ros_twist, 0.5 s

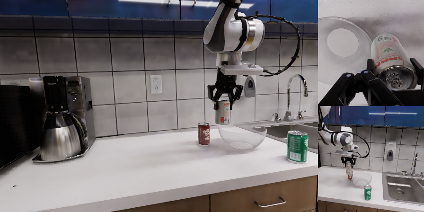R 622 -42 193, 17 1 -98, 8 100 3, 58. Camera 9 337 287, 98 -17 -11, -18 -98 -5

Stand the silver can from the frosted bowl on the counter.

twist: {linear: {x: -0.029, y: 0.075, z: -0.110}, angular: {x: 0.00, y: 0.00, z: 0.01}}
gripper: {position: 0.018}
